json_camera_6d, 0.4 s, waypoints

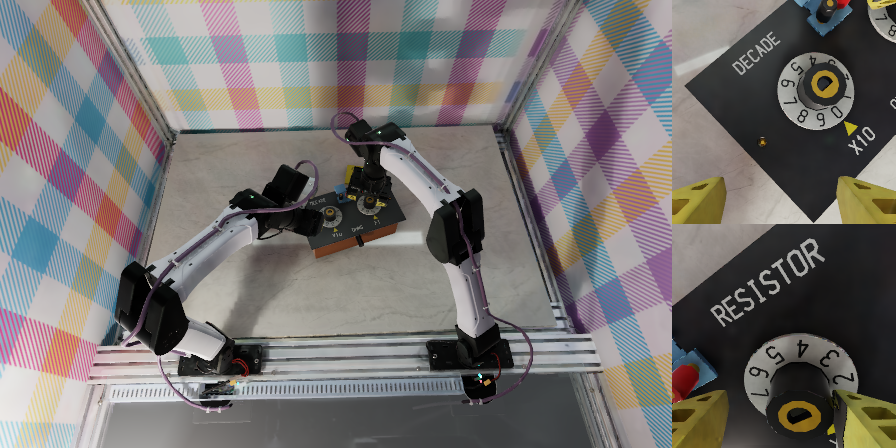R 82 -68 995, -7 45 89, 97 24 -4, 54. L -76 -13 916, 29 5 96, 91 29 -29, 55. Camera 959, -1 -49 -87
{"right": {"position": [0.082, -0.068, 0.995], "rotation": [0.229, -0.861, 0.453, 0.971, 0.238, -0.039], "gripper": 0.054}, "left": {"position": [-0.076, -0.013, 0.916], "rotation": [0.297, -0.954, -0.036, 0.911, 0.295, -0.288], "gripper": 0.055}}

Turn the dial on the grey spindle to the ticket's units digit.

{"right": {"position": [0.090, -0.063, 0.995], "rotation": [0.570, -0.719, 0.397, 0.822, 0.497, -0.280], "gripper": 0.048}, "left": {"position": [-0.076, -0.012, 0.916], "rotation": [0.297, -0.954, -0.035, 0.911, 0.295, -0.288], "gripper": 0.056}}
